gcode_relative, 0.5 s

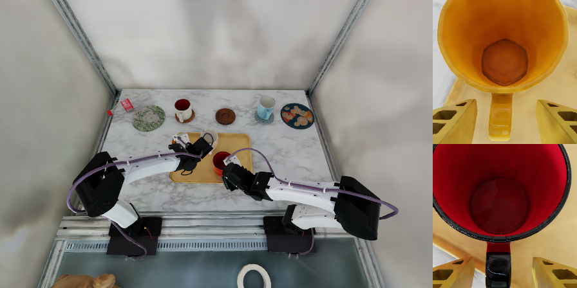R 195 -77 65, 54 26 -80, 47 -88 3, 45. L 287 122 81, 58 21 -79, 34 -94 0, 45. Camera -109 -6 852, 50 -1 -86, -1 -100 1

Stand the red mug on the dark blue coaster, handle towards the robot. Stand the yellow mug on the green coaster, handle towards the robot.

T1 G91 G1 X0.6 Y0.1 Z0.0 A0.1 B-0.2 C0.2 S0.0
T2 G91 G1 X-0.4 Y-0.2 Z0.0 A0.1 B0.1 C0.0 S0.0
